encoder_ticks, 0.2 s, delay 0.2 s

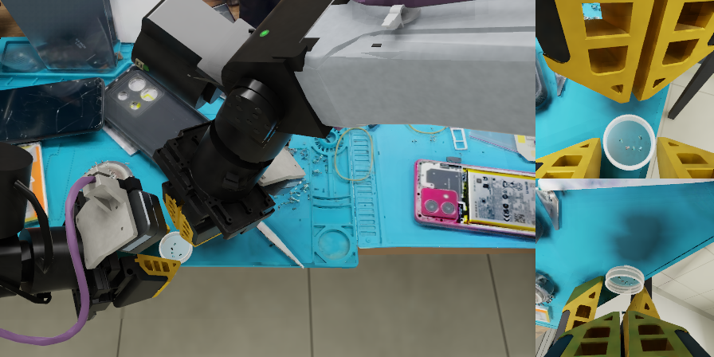R joints 56 117 84 -41 -22 112, 191 93 55, -17 43 -89, -80 -58 -13, 1. L joints -23 76 5 26 38 30, 180 123 18, 28 -79 -55, -94 -34 1, 31. Camera -9 19 537, 46 0 -89, -1 -100 0
2690,3375,3006,1583,1797,3326,1,1784,2911,2105,2349,2475,2393,31

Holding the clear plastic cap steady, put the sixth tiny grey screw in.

2702,3400,3006,1611,1802,3338,0,1784,2911,2105,2349,2475,2393,26
